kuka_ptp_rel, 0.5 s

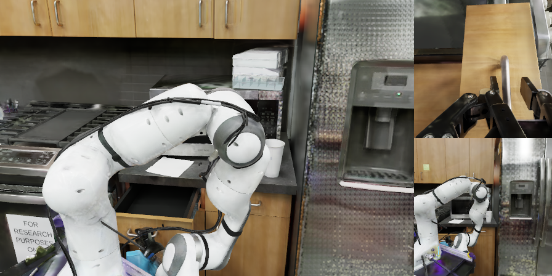R joints -50 60 13 -146 75 112 -109, 259 144 -93, 35 93 -7, 6 5 100, 33. Camera -383 -598 608, 76 55 -35, 59 -81 0

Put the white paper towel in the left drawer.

PTP_REL {A1 -0.08, A2 0.14, A3 0.05, A4 0.10, A5 -0.10, A6 0.06, A7 0.06}
GRIP(31.8)
